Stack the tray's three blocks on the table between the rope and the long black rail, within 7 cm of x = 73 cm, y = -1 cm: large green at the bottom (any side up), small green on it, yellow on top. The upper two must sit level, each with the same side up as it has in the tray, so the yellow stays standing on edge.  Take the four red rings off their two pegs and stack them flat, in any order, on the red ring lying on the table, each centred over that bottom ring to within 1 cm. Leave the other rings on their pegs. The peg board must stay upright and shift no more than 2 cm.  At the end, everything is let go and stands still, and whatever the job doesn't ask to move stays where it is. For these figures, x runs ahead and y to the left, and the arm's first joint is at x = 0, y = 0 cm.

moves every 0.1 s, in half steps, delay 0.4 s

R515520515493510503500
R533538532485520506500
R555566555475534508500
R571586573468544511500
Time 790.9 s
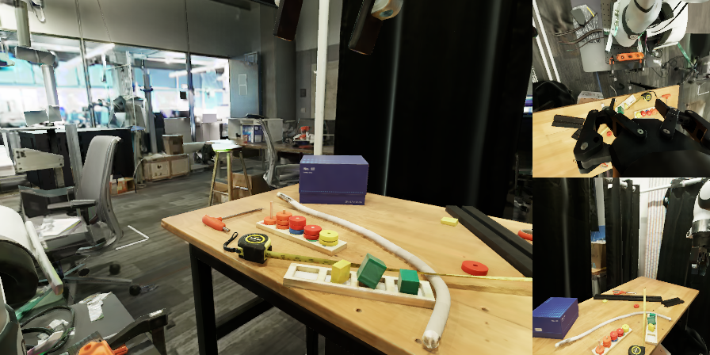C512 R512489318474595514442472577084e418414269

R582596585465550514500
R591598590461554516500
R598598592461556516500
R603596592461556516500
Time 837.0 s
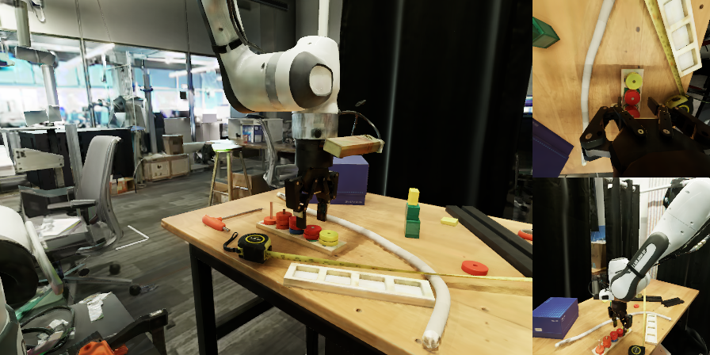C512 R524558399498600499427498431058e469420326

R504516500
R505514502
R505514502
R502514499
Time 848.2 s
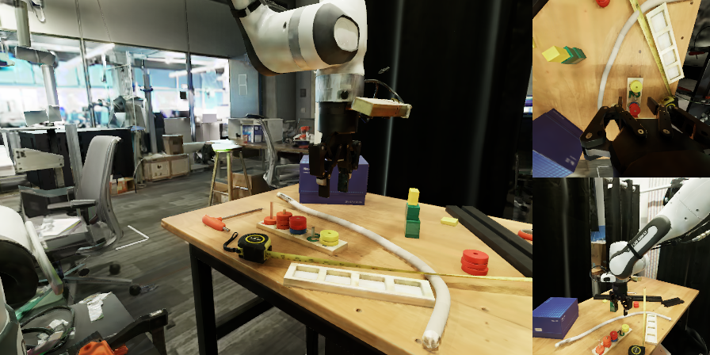C512 R529541400497600498428497431056e465416321

R496548517505502496500
R507538517
R509526518
R512516519
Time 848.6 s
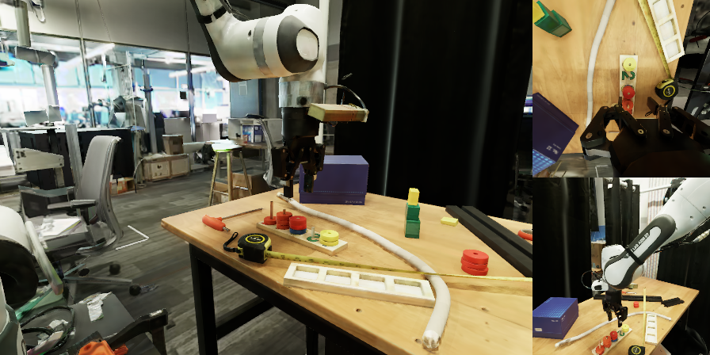C512 R517543405498600498428497431056e462416321

R512510519
R512508519
R512508519
R509508516
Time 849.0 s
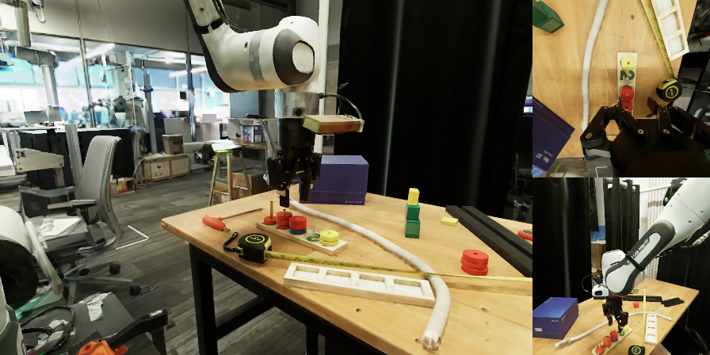C512 R516548405498600498428497431056e463416323

R507506512
R506504508
R505500507
R504498505
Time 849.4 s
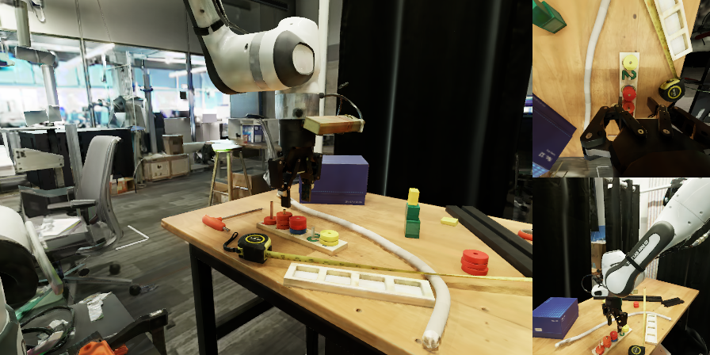C512 R517548406499600500427499431056e463417323

R503498503
hold
hold
hold
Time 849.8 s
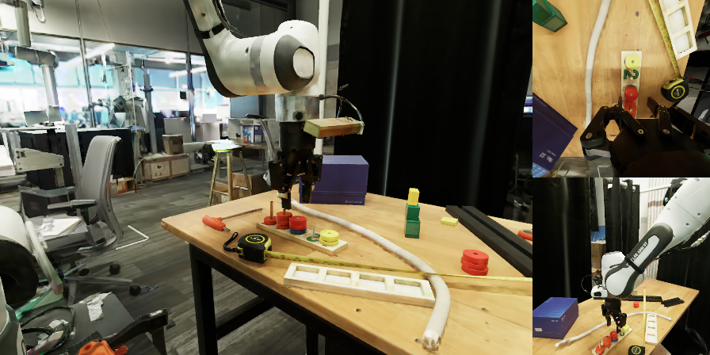C512 R517549407500600501427500431056e464417324

hold
R499516498
R499530498
R500538500
R501534502
R503530501
R503524501
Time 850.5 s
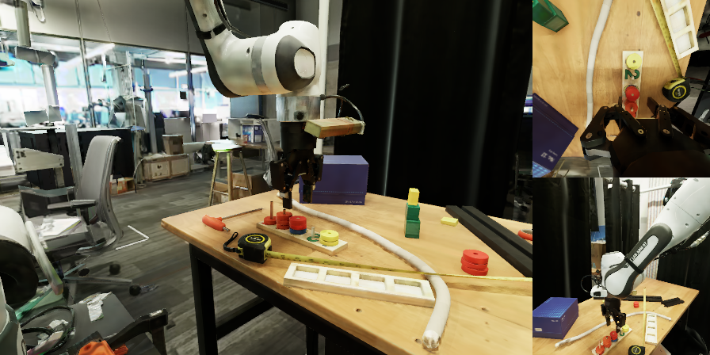C512 R518550407500600500427500431056e464418324

R503522503
R503520503502498499500
R504520500
R504520500
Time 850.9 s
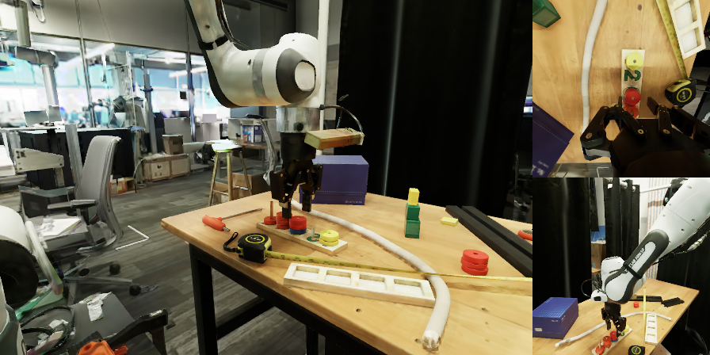C512 R517555407499600500427499431056e466419327

R504516500
R504510500
R505504502
R505502502
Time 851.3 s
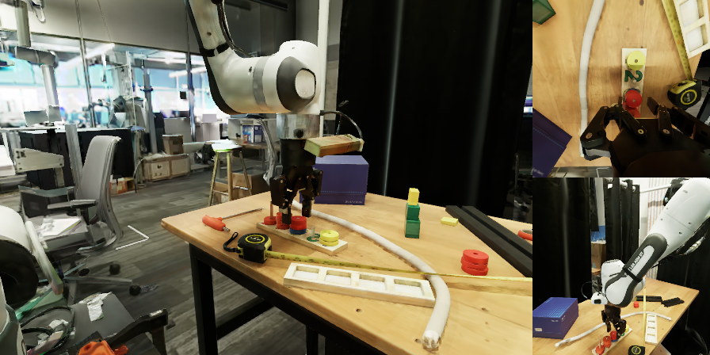C512 R517558407499600500428499431056e467420328

R505500502
hold
hold
hold
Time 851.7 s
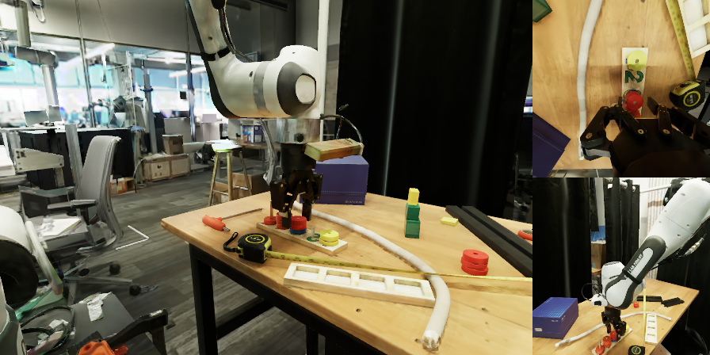C512 R517559407499600500428499431056e468421329

hold
hold
hold
hold
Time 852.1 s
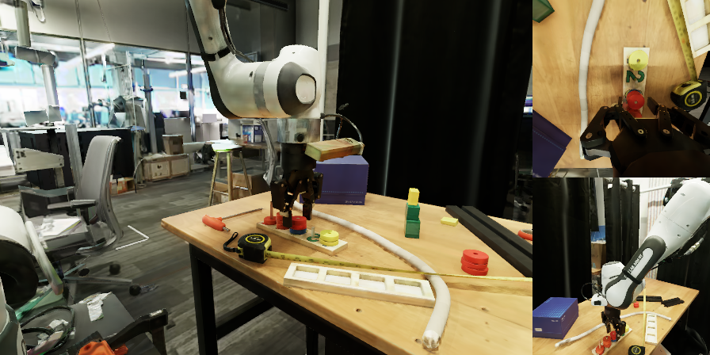C512 R518559408499600501428500431056e468421329

hold
hold
R497500499500500500460
R497500499500500500460
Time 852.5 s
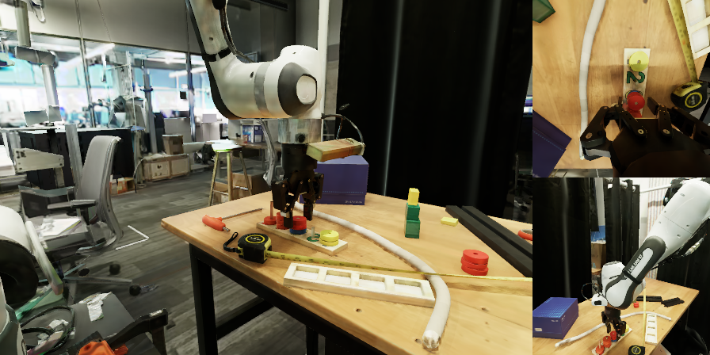C512 R518560407499600501428500431056e468421329

R497500499500500500460
R497500499500500500460
R497500499500500500463
R497500499500500500463
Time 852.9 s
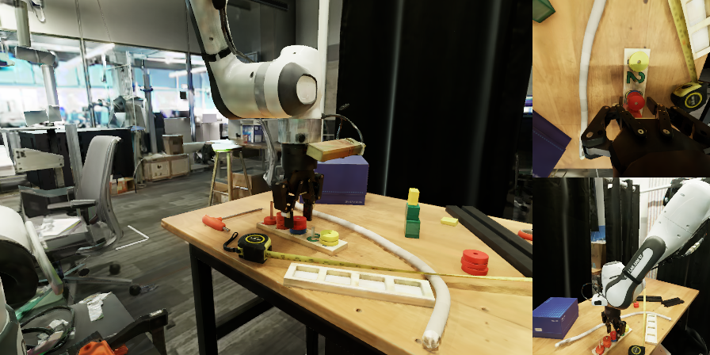C512 R518560407499600501428500430043e468421329

R497500499500500500463
hold
hold
hold
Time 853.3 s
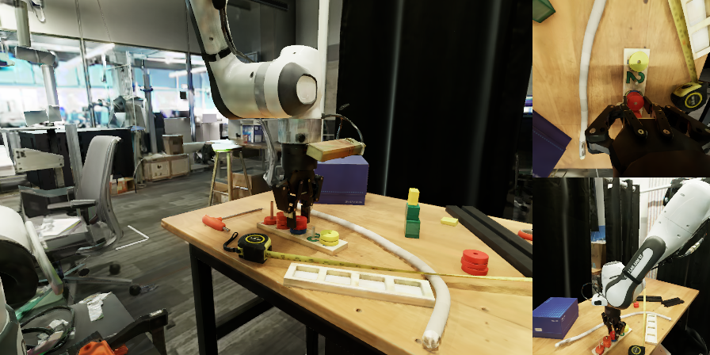C512 R518559407499600501428500430037e468421329

hold
R494492496
R493482494
R493468492
R493454492
R496432491
R497414486
R530416468
R564426450
R607452428
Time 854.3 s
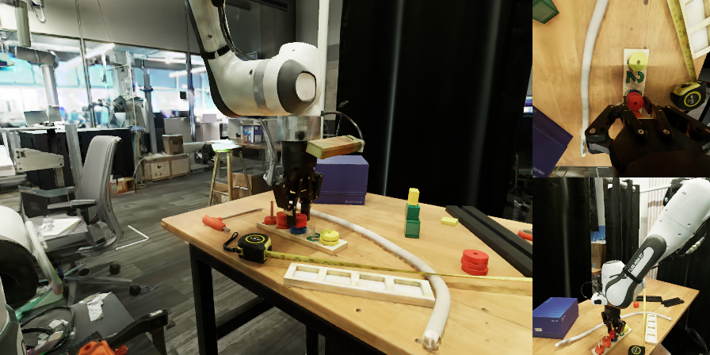C512 R518557408500600501428501430037e467420327

R633476417498504505490
R645492417498504505490
R647502422498502505490
R646508429499502507490
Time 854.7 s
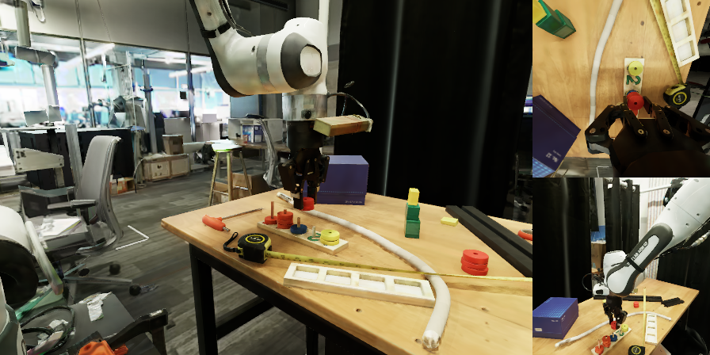C512 R524548404502600501429502430037e465417323

R648512435499500507490
R649514437501500508490
R652514438501500508490
R638514446501502508490
